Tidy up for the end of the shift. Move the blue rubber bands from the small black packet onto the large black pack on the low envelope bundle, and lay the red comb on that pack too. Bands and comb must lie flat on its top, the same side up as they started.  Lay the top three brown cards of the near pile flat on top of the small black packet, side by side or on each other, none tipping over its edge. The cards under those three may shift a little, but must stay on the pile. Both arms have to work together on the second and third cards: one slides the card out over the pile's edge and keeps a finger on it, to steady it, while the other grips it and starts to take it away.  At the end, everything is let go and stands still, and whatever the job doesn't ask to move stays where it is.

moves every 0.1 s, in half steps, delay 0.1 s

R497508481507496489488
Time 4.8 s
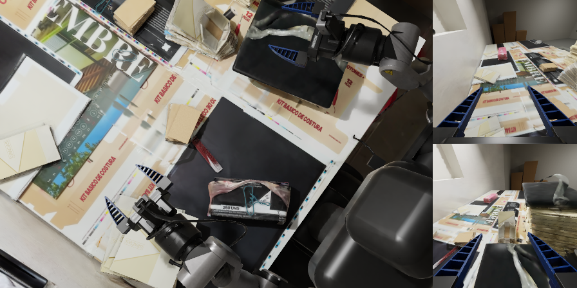C585 R541775349408525531533503594102e658784298 L446778253429526565568504573102e534803177

R494516461511492480488
R480522433518484470494
R471530420525478461500
R457530412528470458500
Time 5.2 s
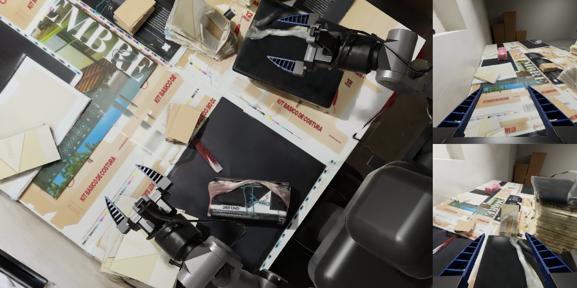C585 R539780340412539528526488596091e655780303 L446778253429526565568504573102e534803177

R450532415528468458500
R445530416526466457500
R443530417523462458500
R442528421522460462500e383418577
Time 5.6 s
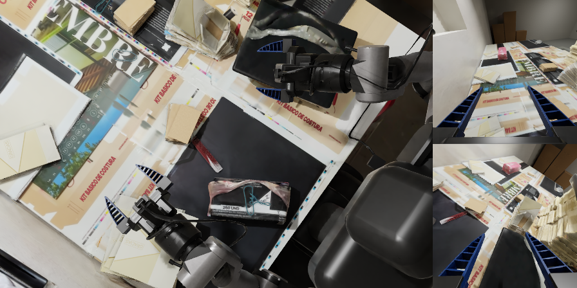C585 R530788323423561518496468595091e640771320 L446778253429526565568504573102e534803177

R444530420522458462500e378420557
R455532420520456462500
R457530412515454465500
R465530404512452468500e386460495
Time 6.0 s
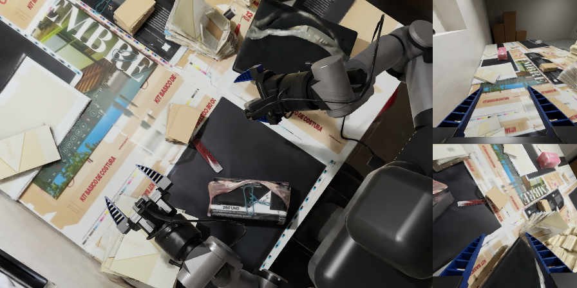C585 R520795305440580506458462582091e615759330 L446778253429526565568504573102e534803177

R475530398510452470500e395446491
R490532396508450471500
R498534388505450472500
R515536380501450473500e418474466
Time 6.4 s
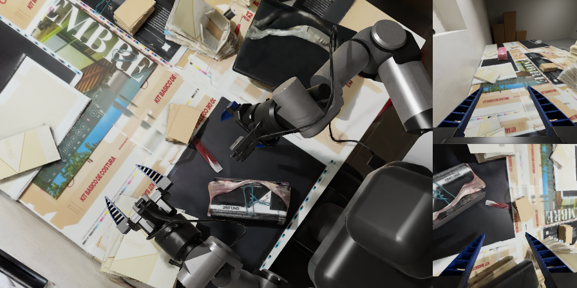C585 R517802283459591492424471558091e594752326 L446778253429526565568504573102e534803177

R524534376500448475500
R533534379497448479500
R542536377492450482500
R548536384490454483500e452494461
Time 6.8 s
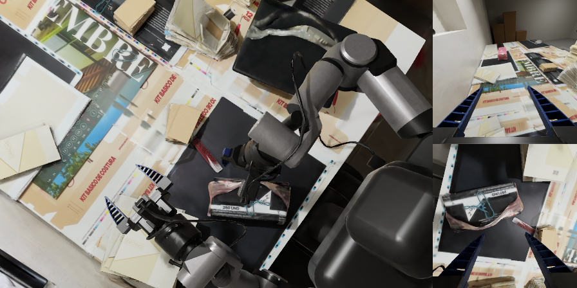C585 R523809258481596479404487525091e579751318 L446778253429526565568504573102e534803177

R549536391490454483500e454488461
R534532426493462488500
R524528446492472492500
R513522472493482494500e488488491
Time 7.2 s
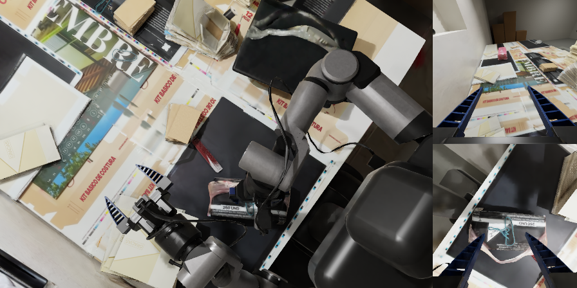C585 R531816238499595469400497496091e571751311 L446778253429526565568504573102e534803177

R510518484493486494500e492476500
R499510504
R498504506
hold
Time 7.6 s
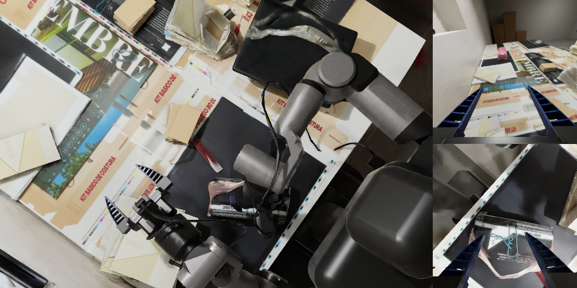C585 R533819235504594466401500487091e569749309 L446778253429526565568504573102e534803177

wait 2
R501516502
R503530503
R506534502e499492502
R506530502e498486501
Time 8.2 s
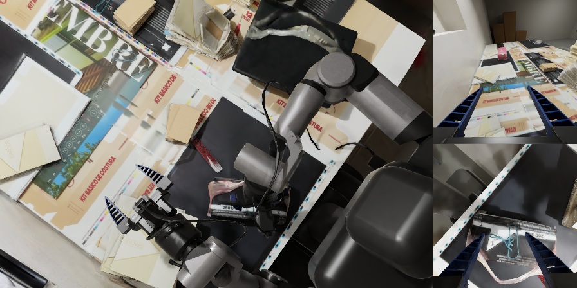C585 R533822235504594465401500487091e570750310 L446778253429526565568504573102e534803177

R502522509
R501516504
R501512502
R501510502
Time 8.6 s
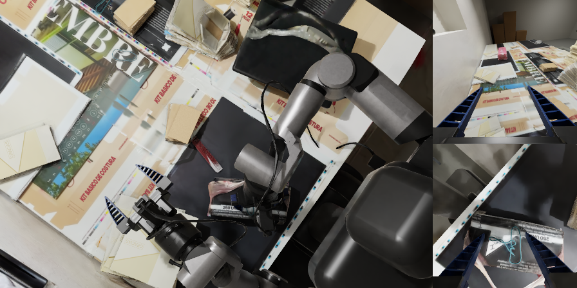C585 R534825235504594465401500487091e570749310 L446778253429526565568504573102e534803177

R501508502
R501506502
R501506502
R501506502
R501506502
R501506502
R501506502
R501506502
R501504502502500501470
R501504502502500501470
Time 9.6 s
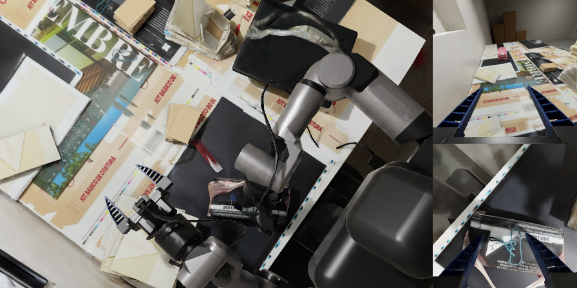C585 R534825235504594465401500487086e570749310 L446778253429526565568504573102e534803177

R503502505502500499481
R500502506502502501493e498492499
R500502506502502501493
R501504504502500501493
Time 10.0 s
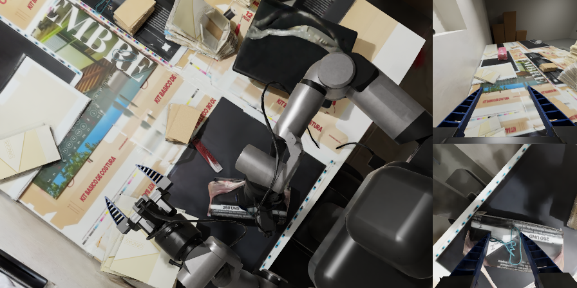C585 R534825235504594465401499488068e570748310 L446778253429526565568504573102e534803177

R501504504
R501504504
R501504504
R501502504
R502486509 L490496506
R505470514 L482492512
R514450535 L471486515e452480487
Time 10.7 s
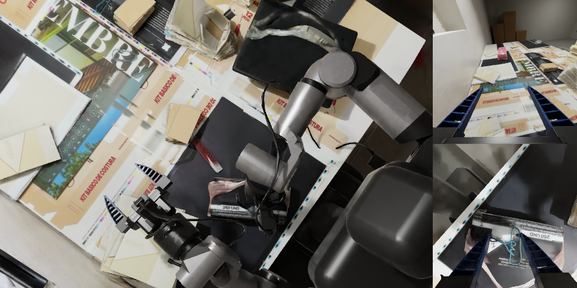C585 R534824237504594467401500488068e571746312 L445778254429526565568504573102e533802177

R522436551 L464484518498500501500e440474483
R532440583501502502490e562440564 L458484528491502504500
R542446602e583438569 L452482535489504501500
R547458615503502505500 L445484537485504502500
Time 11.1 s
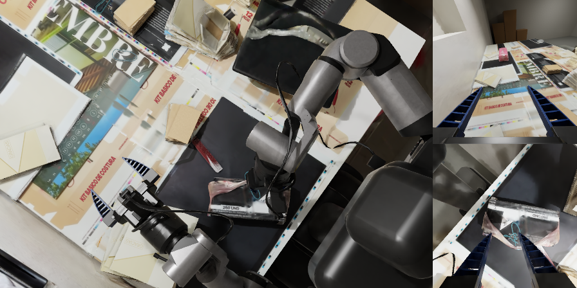C585 R541813250504594467401500488059e579738320 L436775258429528564568506573102e523797177

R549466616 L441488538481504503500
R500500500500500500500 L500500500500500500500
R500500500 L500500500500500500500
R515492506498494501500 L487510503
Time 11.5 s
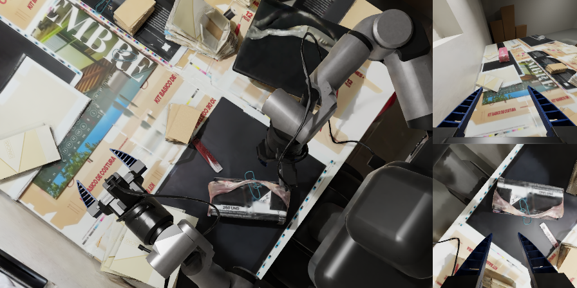C585 R546809264503595468401499489058e592733329 L430774262429531564569512571102e515792181

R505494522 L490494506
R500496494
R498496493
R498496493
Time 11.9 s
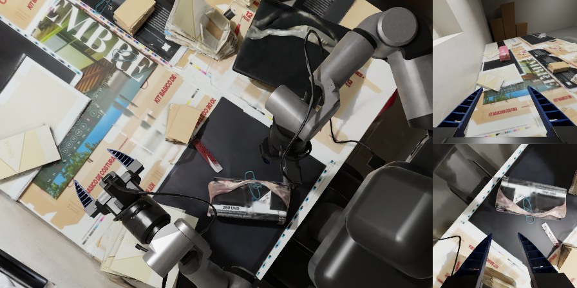C585 R548809267503595469401499488058e593732329 L429774262429532563569513571102e514791181

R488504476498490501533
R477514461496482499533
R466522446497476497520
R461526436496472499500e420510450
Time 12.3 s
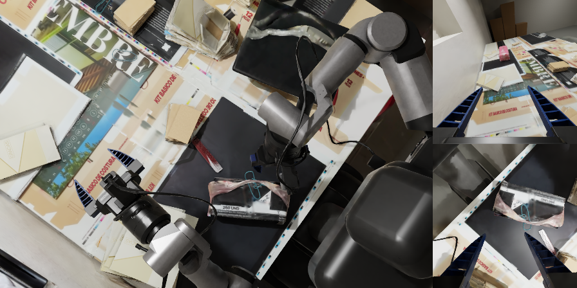C585 R544811261506594468402499479089e588734326 L429774262429532563569513571102e514791181

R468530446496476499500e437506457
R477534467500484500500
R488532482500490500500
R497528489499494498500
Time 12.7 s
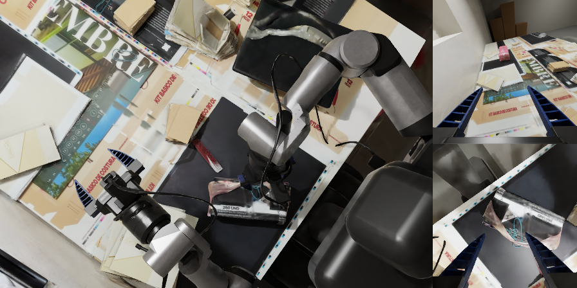C585 R538817252511594467406499465090e577737319 L429774262429532563569513571102e514791181

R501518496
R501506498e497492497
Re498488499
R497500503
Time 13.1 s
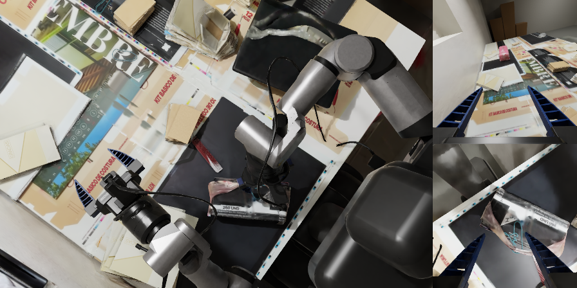C585 R539820251513594467407499463090e575738318 L429774262429532563569513571102e514791181

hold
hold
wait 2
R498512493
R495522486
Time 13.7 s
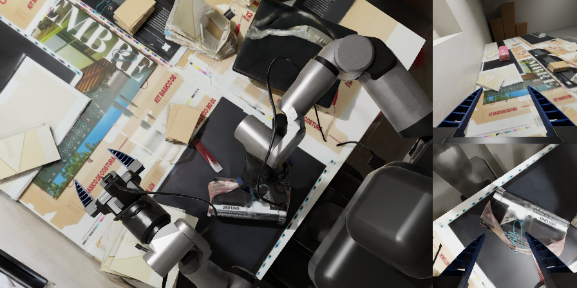C585 R538820251512594467407499463090e575738317 L429774262429532563569513571102e514791181

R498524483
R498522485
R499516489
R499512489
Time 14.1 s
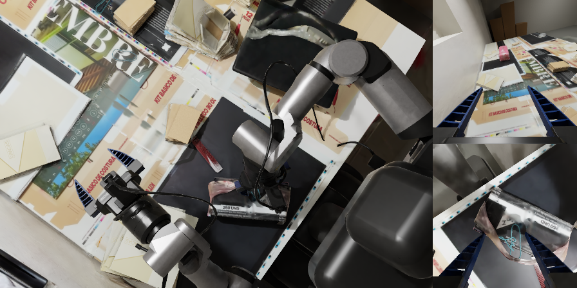C585 R537824249512594467407499463090e573740316 L429774262429532563569513571102e514791181

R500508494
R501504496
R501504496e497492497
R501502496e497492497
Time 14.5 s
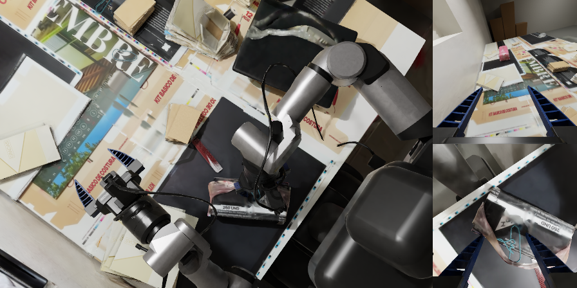C585 R537825248512594467407499463091e573741315 L429774262429532563569513571102e514791181

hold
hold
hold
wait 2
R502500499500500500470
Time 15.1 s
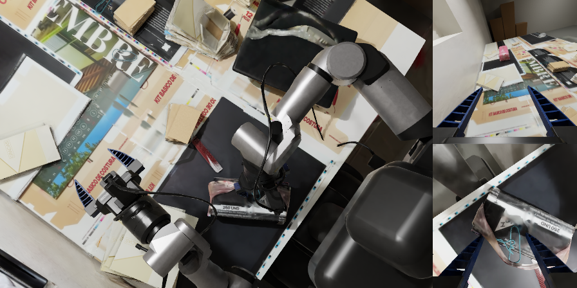C585 R537825248512594467407499463091e572740315 L429774262429532563569513571102e514791181

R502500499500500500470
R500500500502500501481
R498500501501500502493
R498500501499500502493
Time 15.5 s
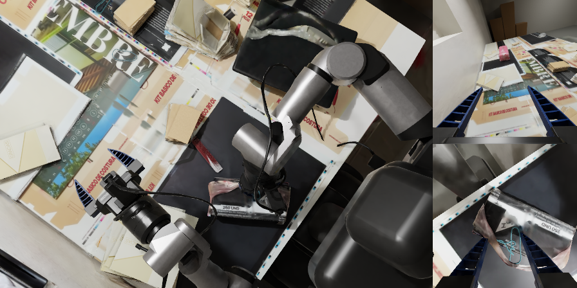C585 R537825247512594467407499463068e572740315 L429774262429532563569513571102e514791181

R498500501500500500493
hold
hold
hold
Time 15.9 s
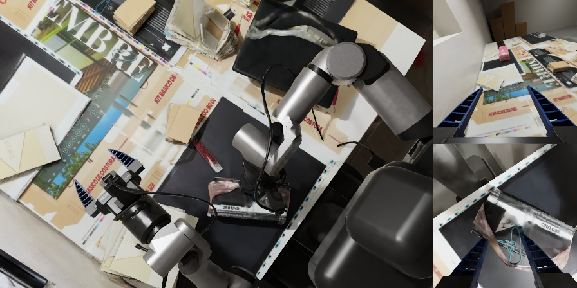C585 R537825247512594467407499463068e573739315 L429774262429532563569513571102e514791181

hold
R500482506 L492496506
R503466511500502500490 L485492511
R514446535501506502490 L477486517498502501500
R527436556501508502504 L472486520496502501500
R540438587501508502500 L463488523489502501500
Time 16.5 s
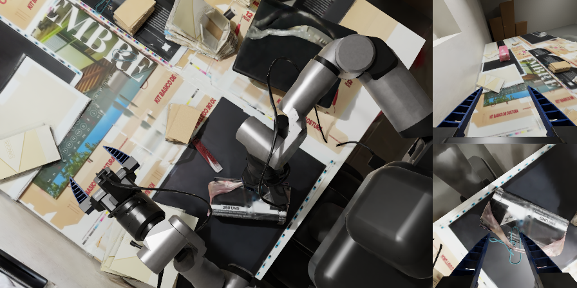C585 R539818253511594468406499466068e577735319 L425773264430533563570514570102e511788183

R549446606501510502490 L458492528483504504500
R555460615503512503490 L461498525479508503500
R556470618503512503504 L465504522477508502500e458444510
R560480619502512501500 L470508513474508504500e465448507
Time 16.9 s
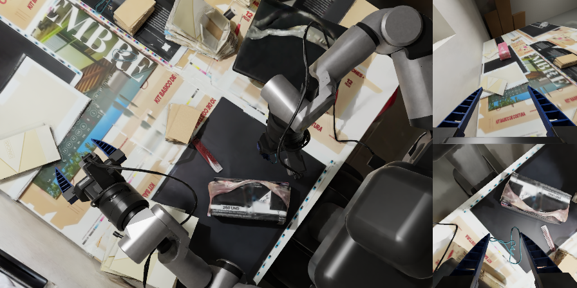C585 R549808275507595469404498472068e597727330 L417773269432541561572524565102e504779187

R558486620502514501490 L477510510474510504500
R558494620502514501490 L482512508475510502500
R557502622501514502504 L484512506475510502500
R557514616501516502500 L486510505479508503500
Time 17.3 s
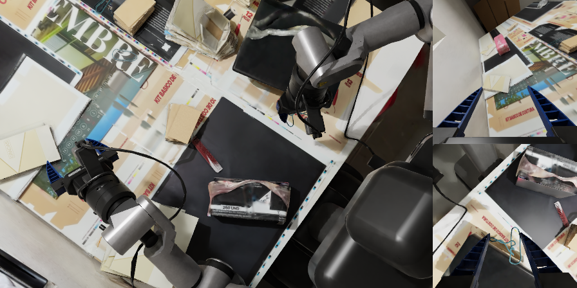C585 R560806299503595470402497479068e619722334 L412777271435551557576537553102e499770189

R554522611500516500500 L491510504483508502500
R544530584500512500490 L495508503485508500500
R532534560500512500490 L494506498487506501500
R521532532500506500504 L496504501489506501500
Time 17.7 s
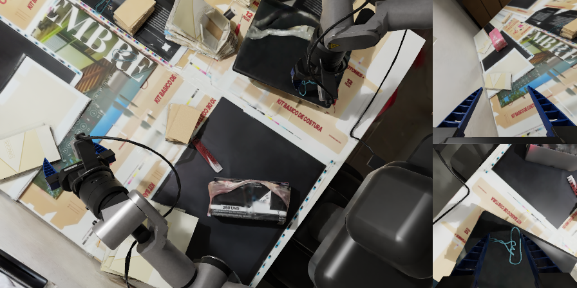C585 R570811320499596470401495487068e631721333 L411779271438557553578544544102e496765191

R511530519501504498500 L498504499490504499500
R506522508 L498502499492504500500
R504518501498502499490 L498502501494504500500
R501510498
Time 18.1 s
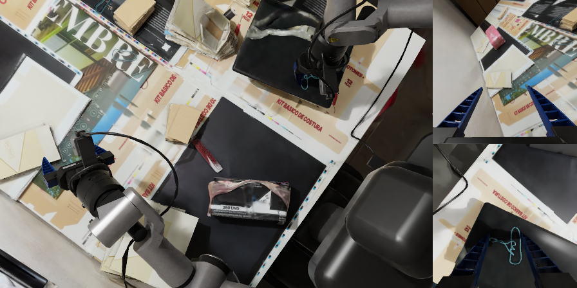C585 R572816324499596471401496490068e632722333 L410781271440561551580547538102e496762193

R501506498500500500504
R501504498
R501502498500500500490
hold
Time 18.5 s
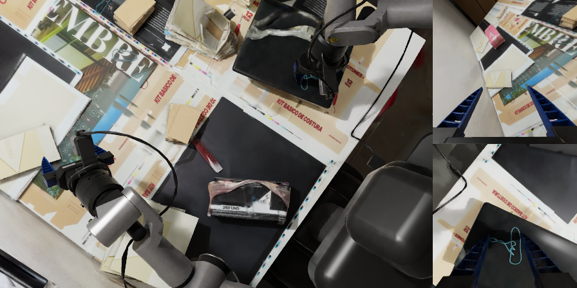C585 R572817324499596471401496490068e632722333 L410781271440562551580547537102e495761193

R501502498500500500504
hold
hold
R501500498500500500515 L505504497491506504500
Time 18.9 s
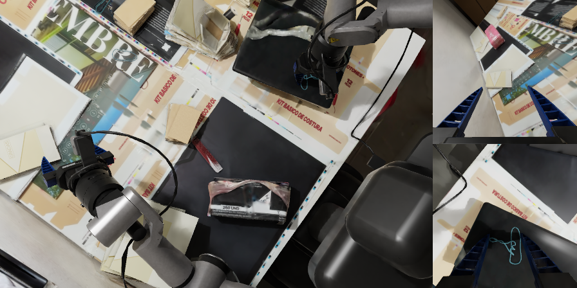C585 R572817324499596471401496490068e632722333 L410781271440561551580547537102e495761193

R501500498500500500515 L510510492482514508500
R499484496500500500511 L514514487472524511500
R495468495501498502500 L517520482465530514500
R475448483505492505500 L520522478462534513500
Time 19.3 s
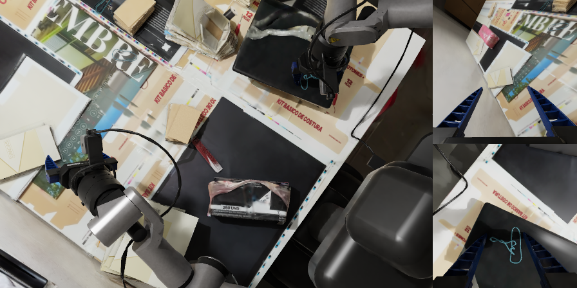C585 R572815324499596471401496490082e632722333 L412783269443566549580557517102e495760191

R458436472509488506500 L522522479460536512500
R426444450513482507500 L522518479462538513500
R405456434514480510500 L524518479462540513500
R394474421514476510500 L523518477464540513500
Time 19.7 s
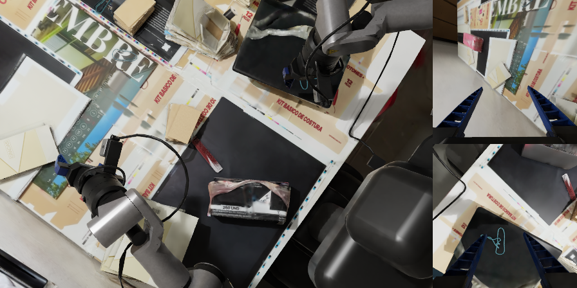C585 R561805317497598478402493483082e626720333 L417788265449574544573564477102e493758188

R394488423516476508500 L524516477464540511500
R395502419515476506500 L525518475465542509500e490472477
R396510422515478506500 L525514475465544509500e488470474
R398522424513480505500 L522512471465544509500
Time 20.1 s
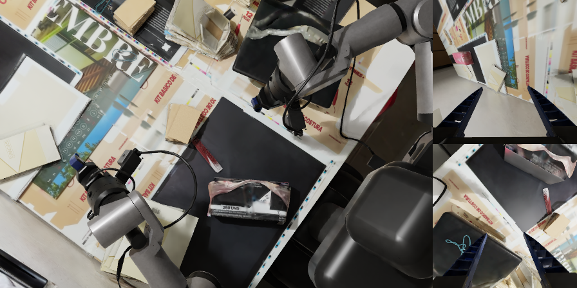C585 R539803303494599489406491467082e604723331 L423792260456582538555557439102e492754185

R400528424514480504500 L525514475467544508500
R404536425516480502500 L525512475469544507500
R406540426516480502500e388506421 L527512476469546507500e493472480
R408552431514482502500e399510412 L527510476472548505500e493466480
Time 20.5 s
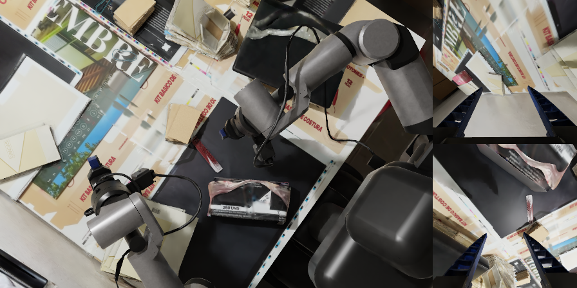C585 R518810288492600499412492453082e580727320 L428795255464588531526541413102e490751182

R409558437516482502500 L526508472472548505500
R424566443514484502500 L528508472472548503500
R435570448512484501500 L529508475472548503500
R459566467508490500500 L525506475477544502500e497470487
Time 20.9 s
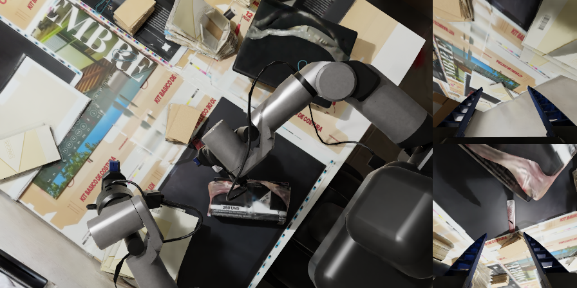C585 R500822276489599509419496442082e562732303 L434797249471593524490522403102e489746179

R477558477506494500500 L524504479482540499500e497466487
R490544491504496499500 L514500479485530500500
R498534491 L512500487489522501500
R501518498 L506500493494510500500
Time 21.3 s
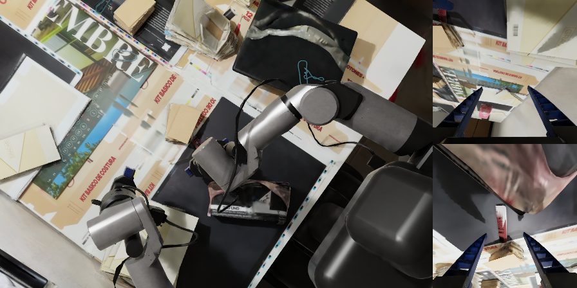C585 R495832272488598513422499438082e557739293 L439798245477595519464510407102e489741177

R503506497e498494493 Le501488498
Re497492495 Le499490498
hold
hold
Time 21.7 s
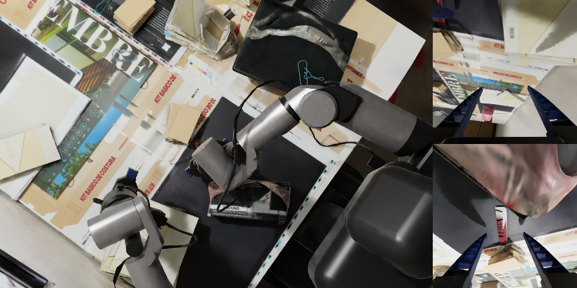C585 R495834272488598513422499438082e557739292 L439798245477596518461508408102e489740177

R501500496
R501500496
R501500496
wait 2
R504512501500498500462
R505522503501498498462
R507526506501500498477
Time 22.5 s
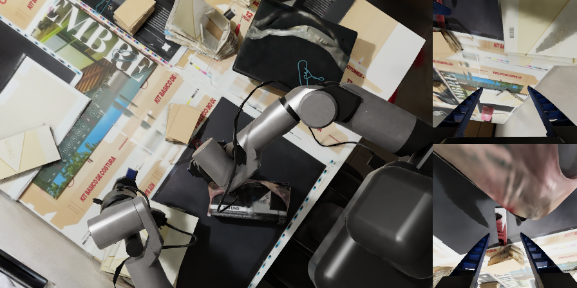C585 R496835272489599513422499437059e557740292 L439798245477596518461508408102e489740177

R503522505502500501495
R503516505
R503514503
R501508502
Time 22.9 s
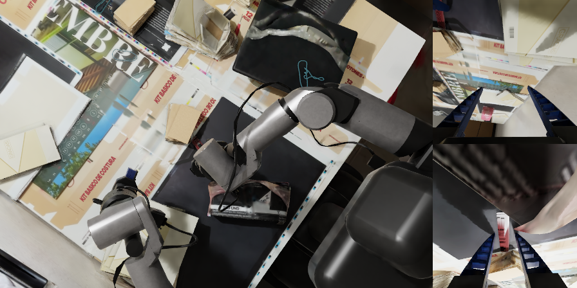C585 R496839273489598513422500437045e557742292 L439798245477596518461508408102e489740177

R501506502
R501506502
R501506502
R501506502
R501506502
R501506502
R501506502
R501506502
R501506502
R501504502500500500470
R501502502500500500470
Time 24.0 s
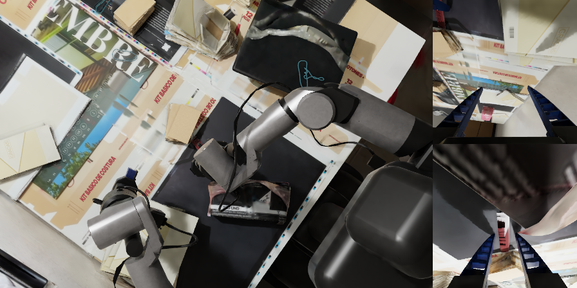C585 R496839273489598513422500437038e557742292 L439798245477596518461508408102e489740177

R502498501500500500483
R501498502500500500492
R501498502500500500492
R499498504500500500492
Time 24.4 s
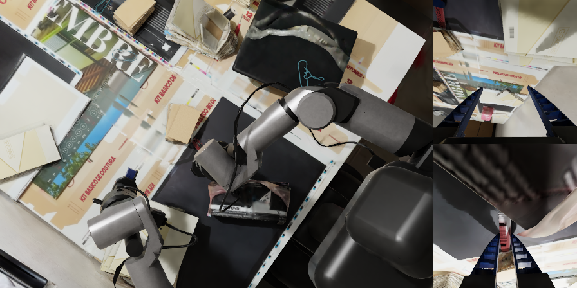C585 R497839272489598513423500437023e557742292 L439798245477596518461508408102e489740177

hold
R499500504
R499500504
R499500504
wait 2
R506484502 L502502499500504500500
R512470501 L503502497498506499500
